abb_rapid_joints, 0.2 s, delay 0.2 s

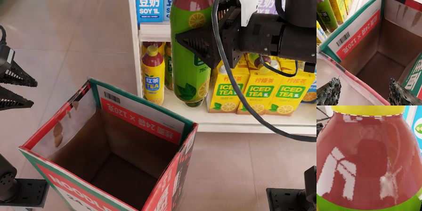R joints 80 82 116 -50 18 5, 117 -56 631, 47 84 -26, 88 -48 0, 69. L joints -36 52 91 -86 35 32, 72 253 500, 13 -79 -60, -99 -14 -2, 51. Camera -267 -15 925, 60 2 -80, 4 -100 0
T_ROB_R: MoveAbsJ [79.7,81.9,115.7,-49.6,17.9,4.9], vmax, fine, tool0;
T_ROB_R: g_MoveTo 68.6;
T_ROB_L: MoveAbsJ [-35.9,51.5,90.7,-85.6,34.5,32.0], vmax, fine, tool0;
T_ROB_L: g_MoveTo 50.8;

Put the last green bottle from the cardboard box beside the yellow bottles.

T_ROB_R: MoveAbsJ [71.2,74.3,97.5,-35.1,13.2,-1.0], vmax, fine, tool0;
T_ROB_R: g_MoveTo 27.2;
T_ROB_L: g_MoveTo 51.2;
